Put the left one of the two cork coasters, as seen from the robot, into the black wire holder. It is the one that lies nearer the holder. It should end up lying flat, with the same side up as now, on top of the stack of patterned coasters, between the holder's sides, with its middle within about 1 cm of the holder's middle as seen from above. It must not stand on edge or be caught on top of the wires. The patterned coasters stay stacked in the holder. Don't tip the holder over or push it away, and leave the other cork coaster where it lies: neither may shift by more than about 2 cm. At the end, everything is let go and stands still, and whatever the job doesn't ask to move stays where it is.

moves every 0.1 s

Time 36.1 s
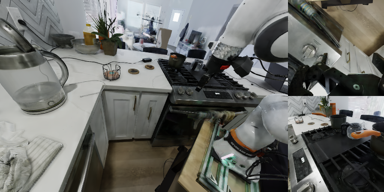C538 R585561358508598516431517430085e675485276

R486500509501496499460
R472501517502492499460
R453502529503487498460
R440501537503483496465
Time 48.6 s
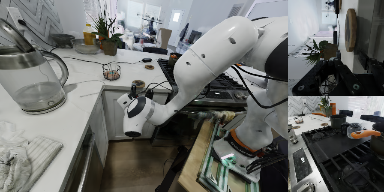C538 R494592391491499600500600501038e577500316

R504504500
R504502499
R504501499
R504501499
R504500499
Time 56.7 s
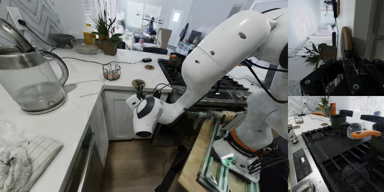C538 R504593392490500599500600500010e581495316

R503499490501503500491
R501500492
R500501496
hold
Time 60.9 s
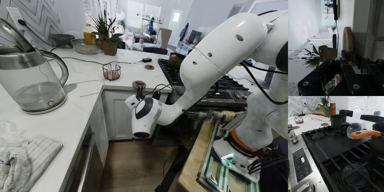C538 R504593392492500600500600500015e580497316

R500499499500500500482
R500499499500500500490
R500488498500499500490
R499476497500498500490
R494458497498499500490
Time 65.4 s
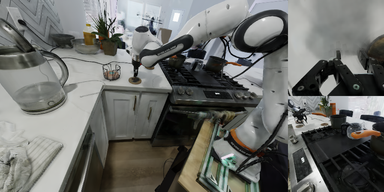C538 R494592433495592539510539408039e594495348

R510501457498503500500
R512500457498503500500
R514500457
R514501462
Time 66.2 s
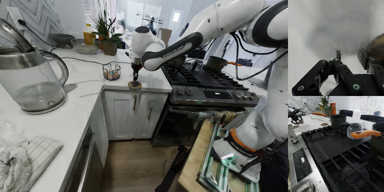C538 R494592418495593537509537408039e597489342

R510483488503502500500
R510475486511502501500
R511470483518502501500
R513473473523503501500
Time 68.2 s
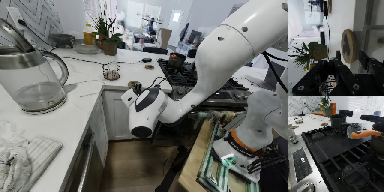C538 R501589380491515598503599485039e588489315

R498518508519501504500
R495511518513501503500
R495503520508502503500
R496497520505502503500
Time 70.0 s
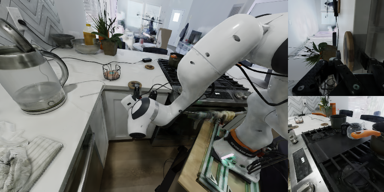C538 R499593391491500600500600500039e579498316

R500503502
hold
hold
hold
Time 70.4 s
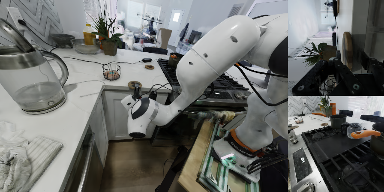C538 R499594391491500600499600500039e578499317

hold
hold
R500499499500500500462
R500498499500500500462
R500498499500500500464
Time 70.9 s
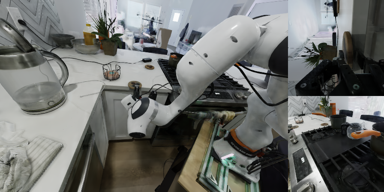C538 R499593391491500600499600500023e578499317

R500498499500500500473
R500498499500500500482
R500498499500500500490
R500488498500500499490
R500478496500500499490
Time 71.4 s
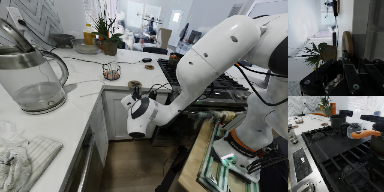C538 R499593391491500600499600500011e579498317

R496460497499501498490
R493446497498502498490
R484438501493504497490
R477437505488506497490
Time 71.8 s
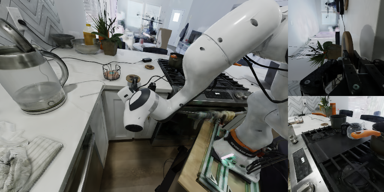C538 R494579391492502600499600498011e583493317

R467446512483508497490
R459455518480509497490
R457470520482508498490
R456483520484507498490
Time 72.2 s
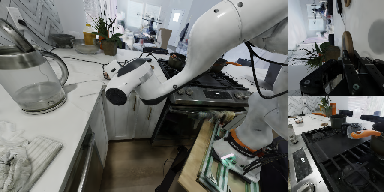C538 R482563397499518598498598482011e586491319

R458495517487506498490
R456505516488506497490
R453509515490505497490
R454510515491504498490
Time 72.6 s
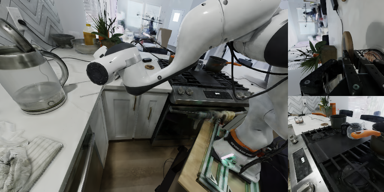C538 R471559402503527596497596473011e580498323

R457510514492504498490
R463511512493503498490
R468510509495503498490
R474510506496502498490
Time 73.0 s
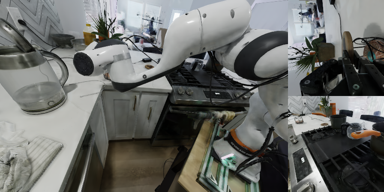C538 R461560406504531595497595469011e573508325

R479509504496502498490
R486508501496502498490
R489507500496503498490
R491506499497503497490
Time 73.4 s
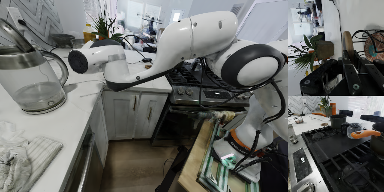C538 R456561408504532595497595468011e570515326

R491506499497503497490
R492507499497503497490
R492508499497503497490
R496508498497503498490
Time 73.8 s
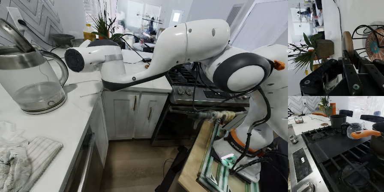C538 R453561409504532595497595468011e568519326

R498508497497503498490
R501507495497503497490
R502506495497502497490
R503505494497502497490
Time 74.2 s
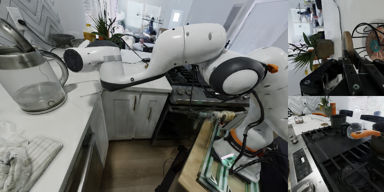C538 R452561410504532595496595468011e567522327

R503506494497502497490
R503505495498502498490
R501503497
R500502498
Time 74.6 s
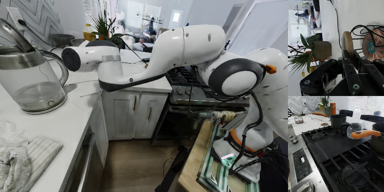C538 R453562409506534594498594466011e566523326

hold
hold
hold
R500498499
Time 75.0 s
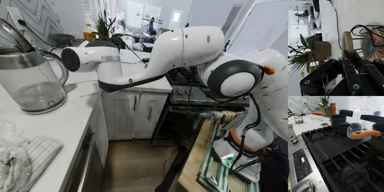C538 R453563409507534594498594466011e566524326

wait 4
R502503502
R503506504
R503512504
R503516504502500500490
R503522503503500500490
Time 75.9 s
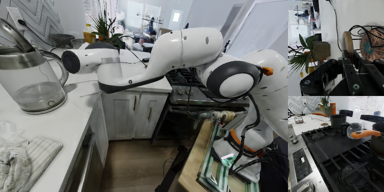C538 R453565409507534594499594466011e566524326

R502526503505500501490
R501527502506499501490
R500524502506499501490
R499518502506498502490
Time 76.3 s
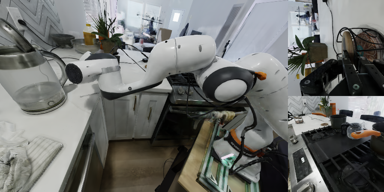C538 R454574409509532594500595468011e564528326

R499513502505498502490
R499510502504498502490
R498509502503498502490
R498508503503498502490
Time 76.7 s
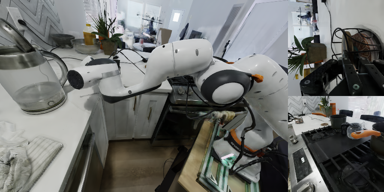C538 R454577408509531595500595469011e564530326

R498508503503498502490
R497509503503498502490
R497508503503498502490
R496505503503498502490
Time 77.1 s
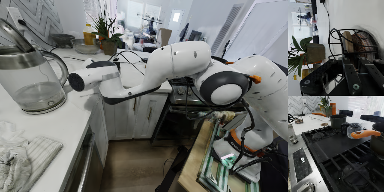C538 R455580408509531595500595469011e564531326

R496502503503498503490
R496500503503497503490
R496499503503497503490
R496499503503497502490
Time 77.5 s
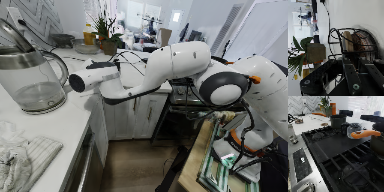C538 R454580409509530595499595470011e564531326

R497500502502498502490
R499501501
hold
hold
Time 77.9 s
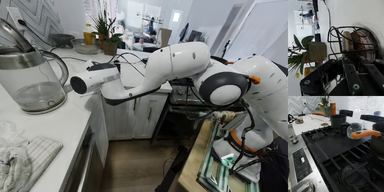C538 R453581409507529596498596471011e564531326

hold
R501497499
R501497500
R501498500
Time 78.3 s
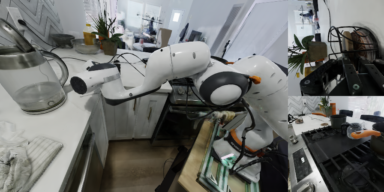C538 R453580409507528596498596472011e564531326

hold
hold
hold
hold
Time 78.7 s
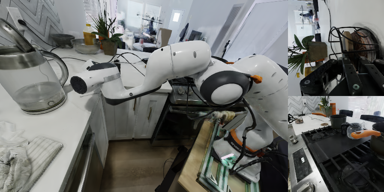C538 R454580409507528596498596472011e564530326

hold
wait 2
R500500500500500500514
R500500499500500500514
R500500497500500500514
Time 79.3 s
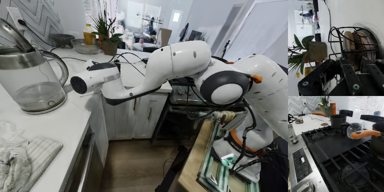C538 R454580409507528596498596472021e564530326

R499500495500500500506
R499499488
R499498482
R499494473
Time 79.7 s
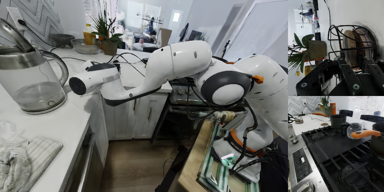C538 R452580406505529596499596472024e564530325

R500491468
R503480466
R505471466
R507458473499503499500
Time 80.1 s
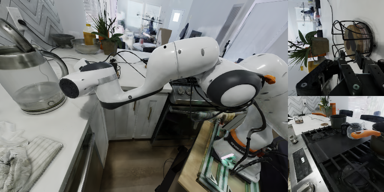C538 R450573397504527596498596473024e564526321

R508450481498503499500
R509463490498503498500
R509480495498503497500
R509497497498503497500
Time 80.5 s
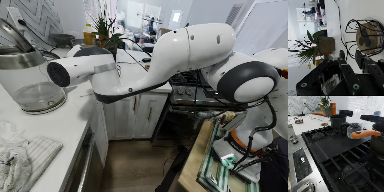C538 R450561395503527596496596473024e566521319

R509506497498503496500
R508508497498503497500
R507506497498503497500
R505503496498502498500
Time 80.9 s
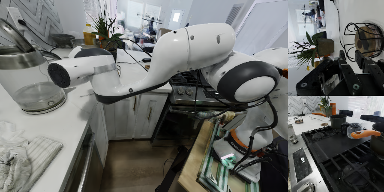C538 R452562394506528596498596472024e566521319

R502502497
R500501498
hold
hold
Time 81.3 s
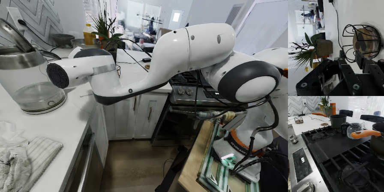C538 R453563393507528596499596472024e566521319

R499499501
R499499501
R499499501
hold
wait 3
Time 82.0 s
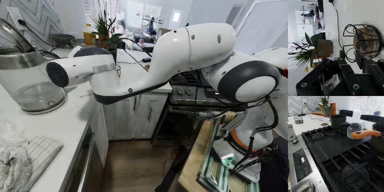C538 R453562394507529596498596471024e566521319

hold
hold
hold
hold
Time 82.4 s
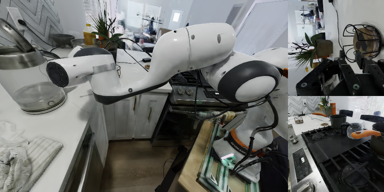C538 R453562394507529596498596471024e566521319

hold
hold
hold
hold
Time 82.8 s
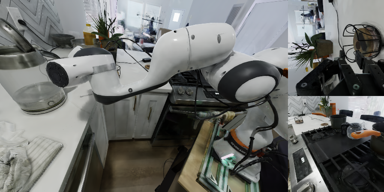C538 R453562394507529596498596471024e566521319

hold
hold
hold
hold
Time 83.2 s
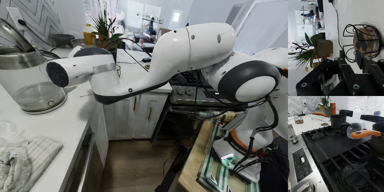C538 R453562394507529596498596471024e566521319

done
